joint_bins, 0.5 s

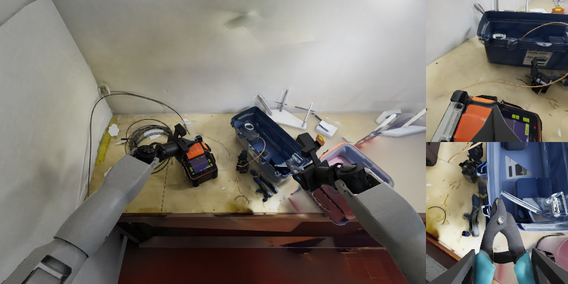R joints 5 -39 14 106 -20 -52 18, 525 -257 216, 51 30 -80, 52 -85 1, 55. L joints 18 34 -33 -78 26 9 32, 663 148 215, 57 -71 -41, -78 -62 0, 0. Torso joints -122. Base. Head 0 54. Camera 162 60 913, 59 1 -81, 0 -100 -1

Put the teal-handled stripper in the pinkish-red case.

143 104 91 119 100 133 129 41 128 128 128 128 128 128 128 0 128 128 128 128 128 128
